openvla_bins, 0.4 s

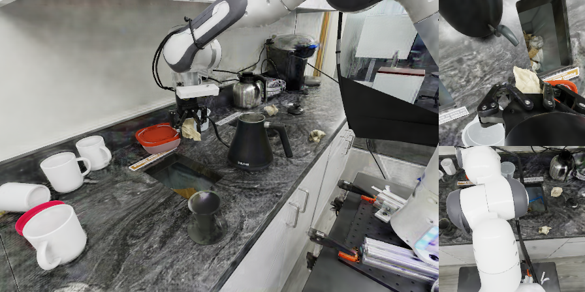R -107 -41 776, 4 94 35, -86 21 -47, 68. Camera 401, -4 -87 -50

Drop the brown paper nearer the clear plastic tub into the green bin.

102 134 108 163 85 125 81
